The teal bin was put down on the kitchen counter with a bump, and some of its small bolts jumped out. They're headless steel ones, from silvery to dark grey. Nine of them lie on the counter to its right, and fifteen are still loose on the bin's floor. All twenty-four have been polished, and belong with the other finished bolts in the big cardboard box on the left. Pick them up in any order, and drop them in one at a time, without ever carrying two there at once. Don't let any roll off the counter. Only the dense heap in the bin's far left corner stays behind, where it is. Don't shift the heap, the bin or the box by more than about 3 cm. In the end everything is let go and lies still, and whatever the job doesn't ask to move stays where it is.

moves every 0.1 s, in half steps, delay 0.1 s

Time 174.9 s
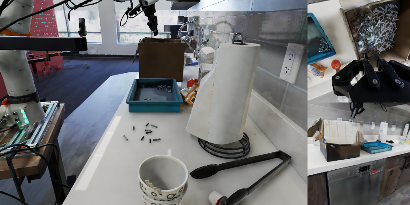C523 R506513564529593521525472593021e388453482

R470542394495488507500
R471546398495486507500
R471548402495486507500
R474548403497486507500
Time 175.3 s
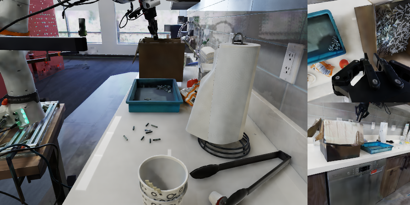C523 R506520550525595517522477595021e386450478

R476546403497486505500
R476546405497486505500
R478544406497486505500
R478544406499486504500
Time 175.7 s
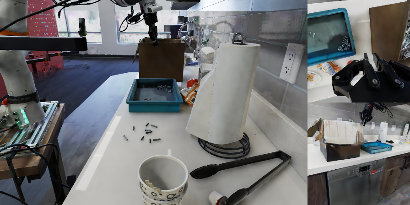C523 R505527536520597513518483597021e385449475

R479544408499486504500
R481544408499486504500
R481544408499486504500
R481544410499488504500
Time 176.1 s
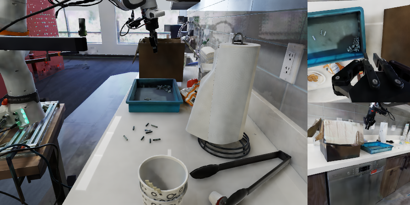C523 R505535523515598510513488598021e385449472

R481544412499488504500
R481544412499486504500
R482542414498486502500
R484544414498486502500
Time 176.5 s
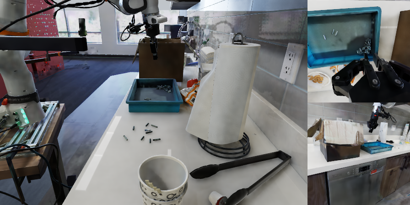C523 R504542510511599507509492599021e385449470

R484546414498486502500
R488546413498488502500
R490550414500488502500
R494552414500488502500
